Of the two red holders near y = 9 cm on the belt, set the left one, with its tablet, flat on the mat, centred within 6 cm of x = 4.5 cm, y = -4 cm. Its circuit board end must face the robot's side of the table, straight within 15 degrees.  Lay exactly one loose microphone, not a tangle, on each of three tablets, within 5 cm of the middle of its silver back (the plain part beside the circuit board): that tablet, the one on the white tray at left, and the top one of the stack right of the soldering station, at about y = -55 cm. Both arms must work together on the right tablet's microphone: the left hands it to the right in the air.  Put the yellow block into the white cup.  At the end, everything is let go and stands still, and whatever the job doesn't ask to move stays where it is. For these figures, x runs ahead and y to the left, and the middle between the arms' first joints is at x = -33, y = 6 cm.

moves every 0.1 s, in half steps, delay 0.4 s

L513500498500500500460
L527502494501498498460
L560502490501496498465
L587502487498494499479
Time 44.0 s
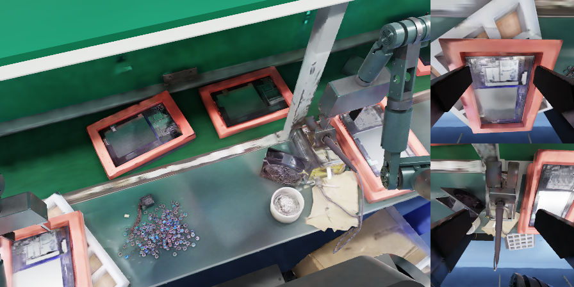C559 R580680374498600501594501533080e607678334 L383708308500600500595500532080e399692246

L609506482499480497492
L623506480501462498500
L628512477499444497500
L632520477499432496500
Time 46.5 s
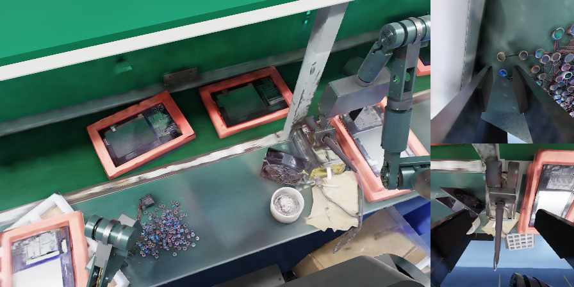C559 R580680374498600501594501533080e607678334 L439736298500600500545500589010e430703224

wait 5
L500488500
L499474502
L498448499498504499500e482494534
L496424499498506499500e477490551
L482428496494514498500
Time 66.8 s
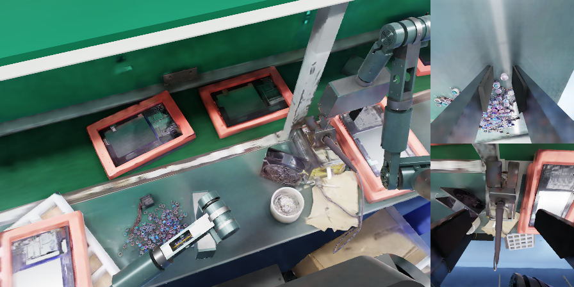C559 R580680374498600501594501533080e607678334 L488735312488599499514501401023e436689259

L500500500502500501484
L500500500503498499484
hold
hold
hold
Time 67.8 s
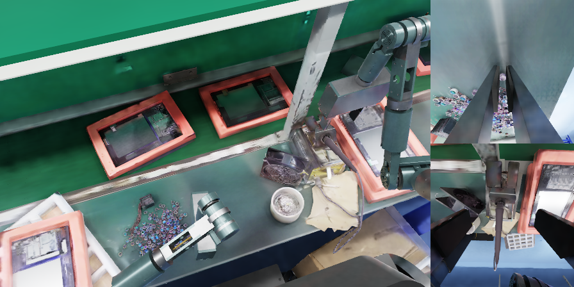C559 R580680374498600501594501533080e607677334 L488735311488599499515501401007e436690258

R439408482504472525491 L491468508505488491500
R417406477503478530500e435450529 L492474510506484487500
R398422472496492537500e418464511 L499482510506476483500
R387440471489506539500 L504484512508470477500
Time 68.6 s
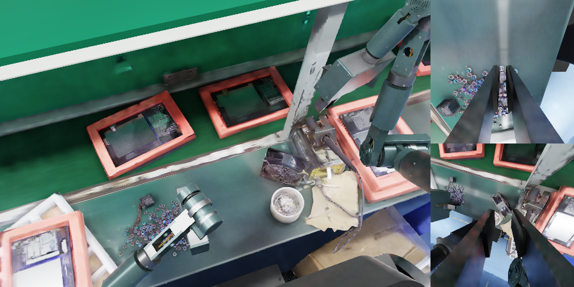C559 R555652366465594498578530555020e586665340 L486724314502600504534503406007e435692255

R437516475473522518500e473528455 L510476520497460465500
R441524474469524517500 L511472518493460464500
R441530470463528517500 L513464517490460461500e491510476
R437536466459530516500e473536430 L513462517489462458500e479510480
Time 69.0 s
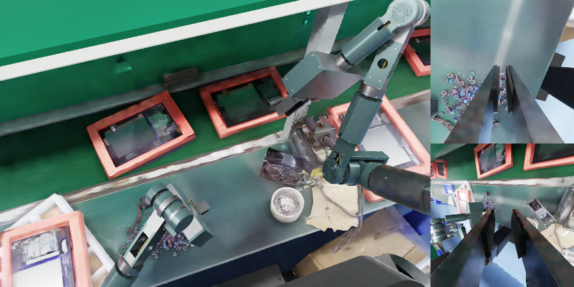C559 R533650359443582491576557531020e567667329 L490719319529595512564490424007e434696247

R434552459447534514500e478544415 L504464518491466463500
R434568451437538513500 L502466513488470466500
R440572446432540509500 L504456512483470463500e492504487
R447576444429538506500e523556406 L501448515480468458500e480506489
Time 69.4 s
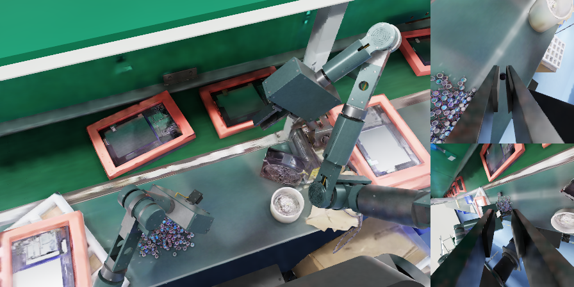C559 R520656353430570484571570496020e560673315 L493712323552584518577464447007e434698242

R457578446429534499500e537554415 L494452513483474463500
R465578446428532495500 L492454510482478465500
R474556458447524495500 L492452510480478464500e488504492
R483538469461518496500e523520457 L490448511479478461500e473506491
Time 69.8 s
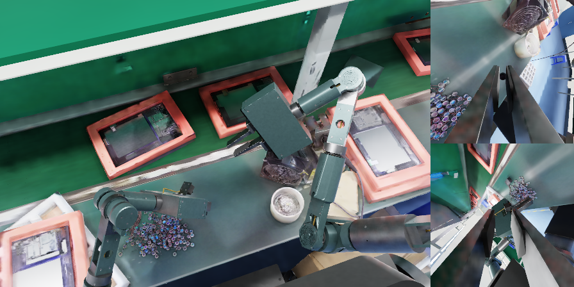C559 R506670343419553476556559442020e557682294 L494703326569568523572437472007e434699238

R485526476468516496500e523518470 L483450507478482463500
R486524479470514494500 L481446506476484465500
R483514482470514494500 L488458504484488473500e473502497
R480506483470514494500e514508484 L490474505491492484500e449506496
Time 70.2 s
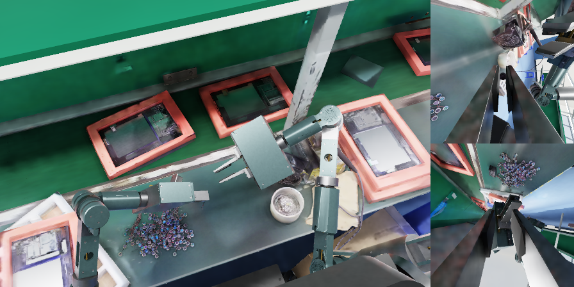C559 R500682335415544472542525413020e561689280 L493692328582550527553415494007e434700236

R483500488484508497500e525514496 L492496499494498494500
R488498492
R495500496 Le465502499
Re511506506 Le465502499
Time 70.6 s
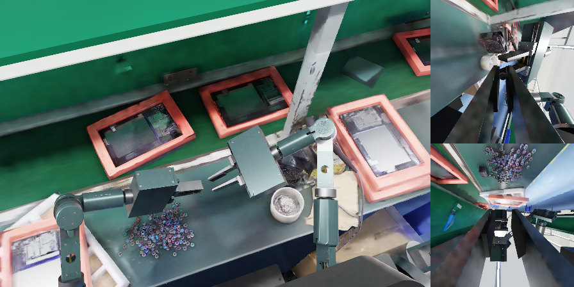C559 R496685330414541471533502405020e564691275 L491683329589536529534407511007e431700234

Re511506506 L497504497
hold
hold
hold
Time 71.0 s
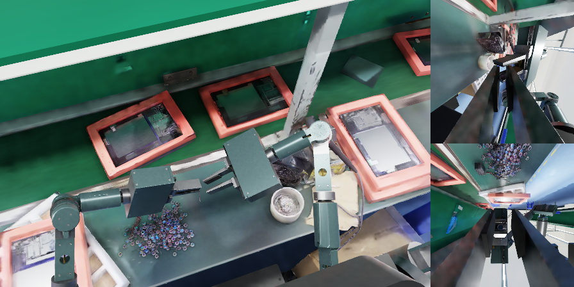C559 R494685330414541471532501405020e566692274 L490682329589534530533406511007e427701234

hold
hold
hold
hold
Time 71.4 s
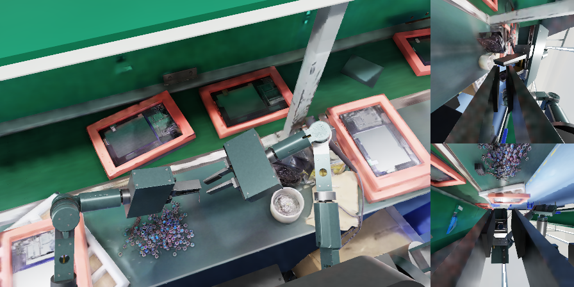C559 R495686330414542471532501405020e567693275 L490682329589535529533406511007e426701234

hold
R492498499
R483498501
R482496498e528512518
R484496497e541518522
R489500496
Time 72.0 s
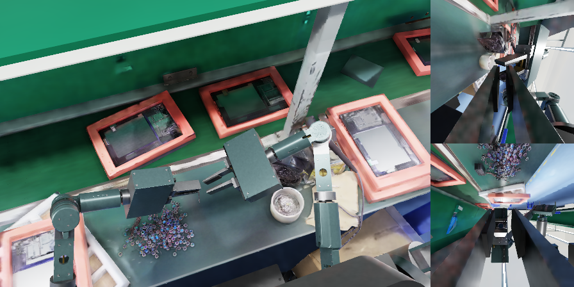C559 R494686329414542471532500405020e568693275 L490683329589535529533406511007e425701234

R489498496
R494498498500500500487e521508513
R498500499500500500487e523510514
hold
